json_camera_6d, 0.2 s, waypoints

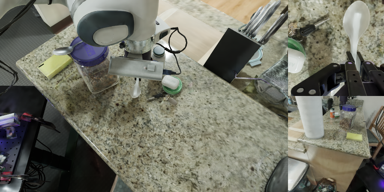R -20 -67 632, -2 45 89, -99 -14 5, 9. Camera 596, -1 -45 -89
{"arm": {"position": [-0.020, -0.067, 0.632], "rotation": [-0.149, 0.882, -0.448, -0.989, -0.142, 0.050], "gripper": 0.009}}

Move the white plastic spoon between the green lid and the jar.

{"arm": {"position": [-0.011, -0.063, 0.653], "rotation": [-0.169, 0.883, -0.438, -0.986, -0.148, 0.083], "gripper": 0.000}}
